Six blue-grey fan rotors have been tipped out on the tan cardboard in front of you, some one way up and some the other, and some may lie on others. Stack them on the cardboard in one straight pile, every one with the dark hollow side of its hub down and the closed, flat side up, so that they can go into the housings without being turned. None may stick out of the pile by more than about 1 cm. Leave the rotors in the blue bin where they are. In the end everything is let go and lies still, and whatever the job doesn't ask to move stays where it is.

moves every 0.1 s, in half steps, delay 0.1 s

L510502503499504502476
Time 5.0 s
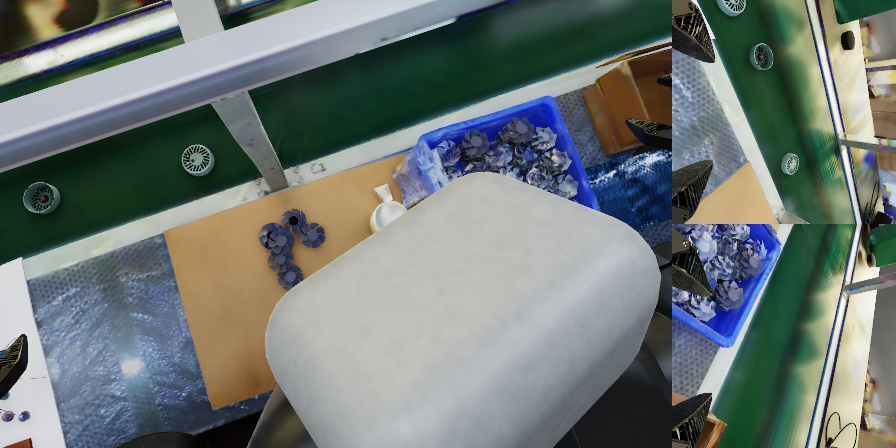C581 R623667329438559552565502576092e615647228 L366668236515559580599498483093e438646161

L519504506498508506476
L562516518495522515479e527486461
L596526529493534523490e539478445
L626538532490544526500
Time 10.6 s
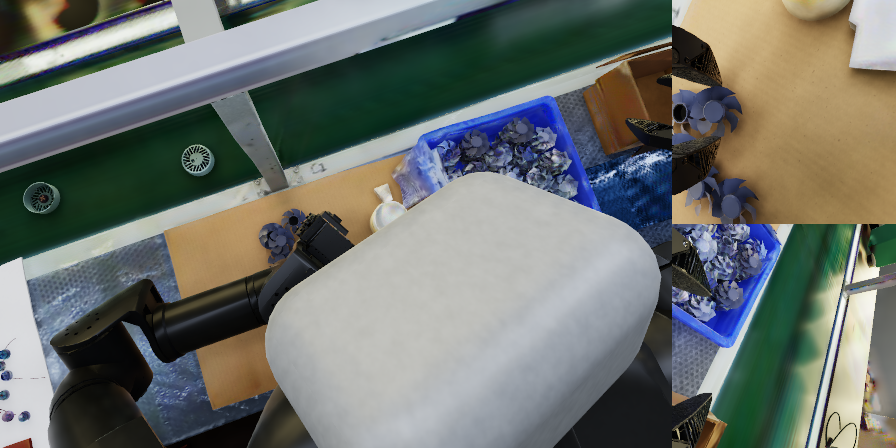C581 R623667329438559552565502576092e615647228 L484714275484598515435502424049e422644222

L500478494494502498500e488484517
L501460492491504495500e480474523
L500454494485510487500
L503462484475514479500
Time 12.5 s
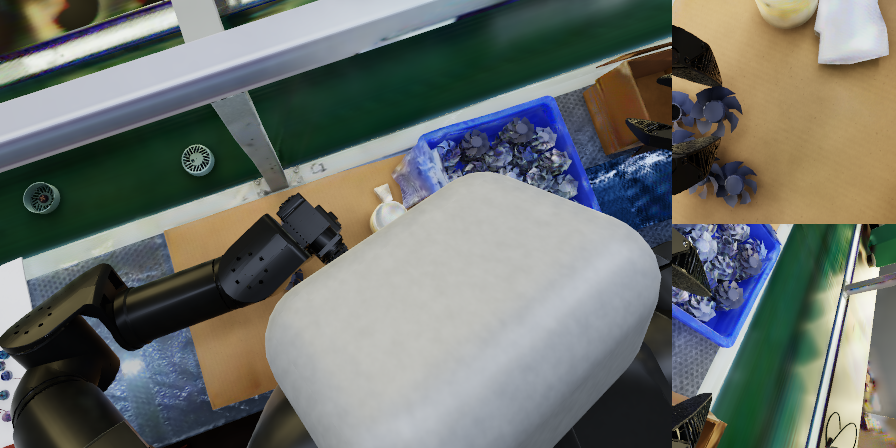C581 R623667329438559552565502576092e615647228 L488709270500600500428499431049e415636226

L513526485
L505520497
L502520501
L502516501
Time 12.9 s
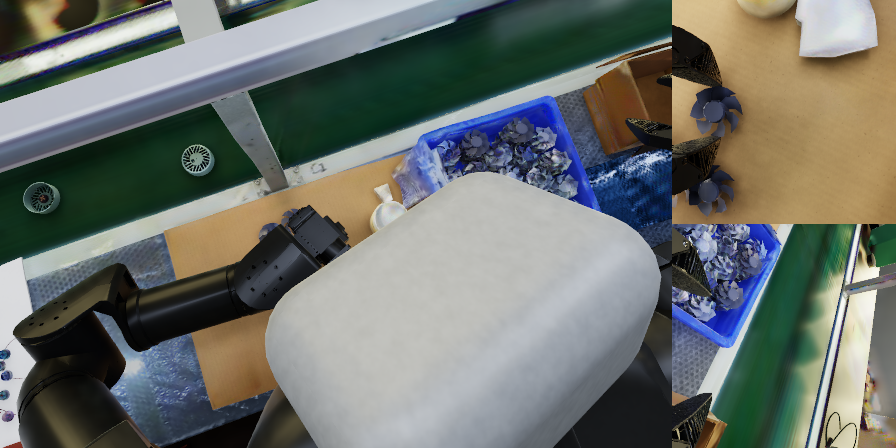C581 R623667329438559552565502576092e615647228 L490715267500600499428499431049e417637226

L503512499
L503506499e500494513
Le500494513
L501502498499500502507
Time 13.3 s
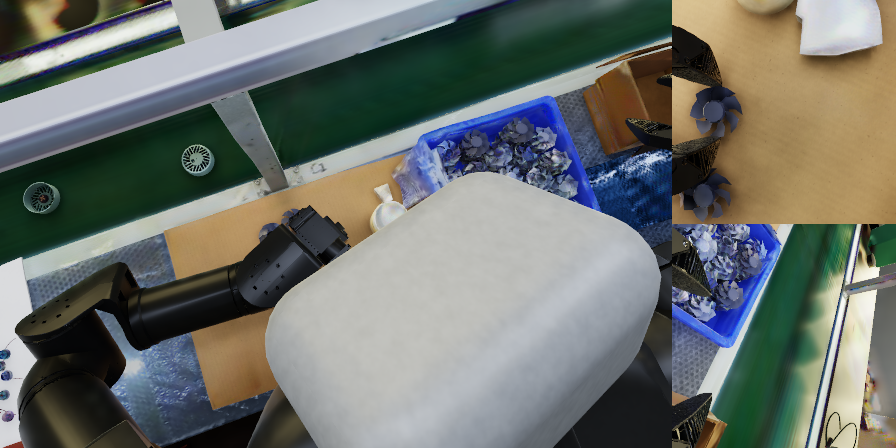C581 R623667329438559552565502576092e615647228 L490716267500600499428499431050e417637227

hold
hold
hold
hold
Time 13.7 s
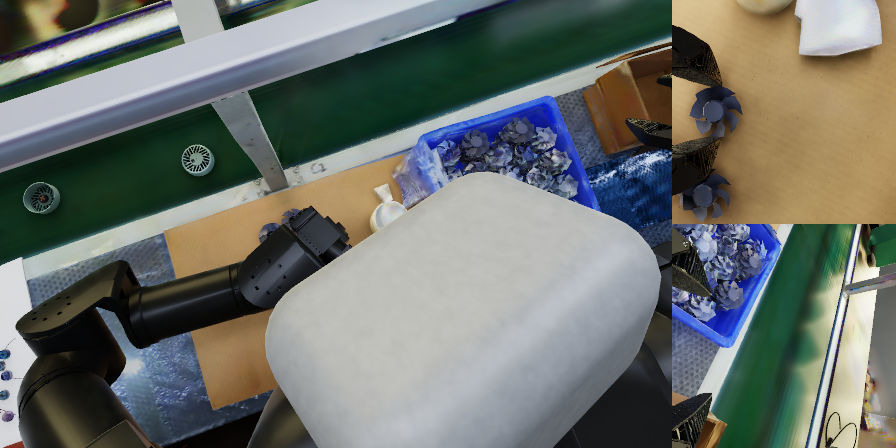C581 R623667329438559552565502576092e615647228 L491716267499600499428499431050e417637228

L500502500500500500519
L500500500500500500519
L500498500500500500515
L502498501500500500507
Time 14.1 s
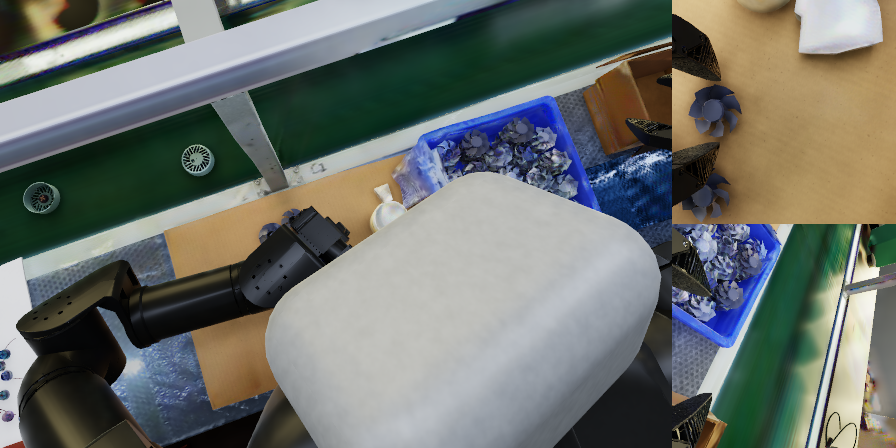C581 R623667329438559552565502576092e615647228 L490717267499600499428498431064e417637228

hold
hold
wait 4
L499482502
L497466501500502500500
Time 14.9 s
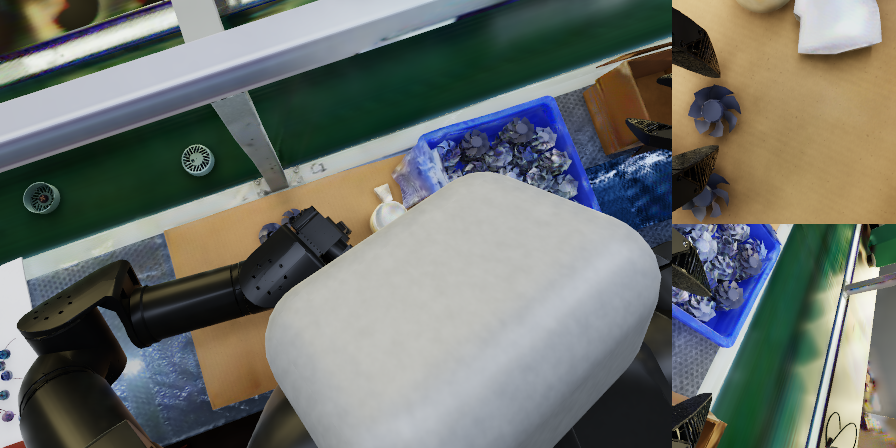C581 R623667329438559552565502576092e615647228 L491716267499600499428498431068e416636228

L467444510501522498500
L436432517500540500500e432418508
L402444538502554501500e424398501
L388466540500566500500
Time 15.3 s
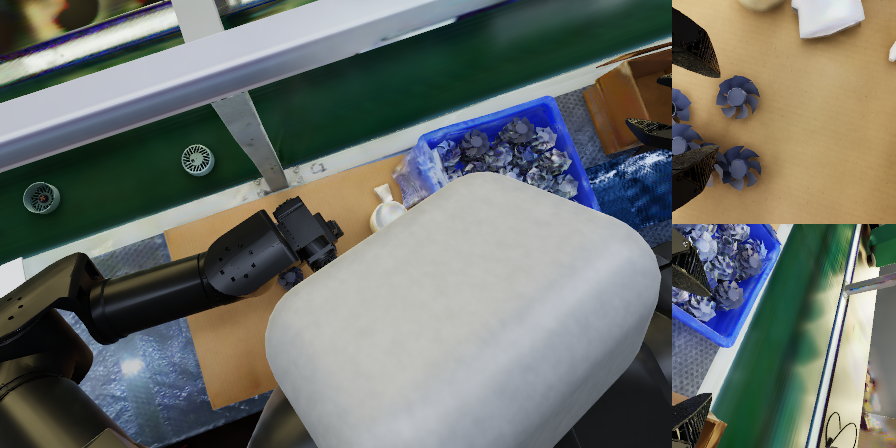C581 R623667329438559552565502576092e615647228 L484706267500600497414499448068e409627229

L405486533499544502500
L441494525501520503500
L479500508500508500500
L489502501
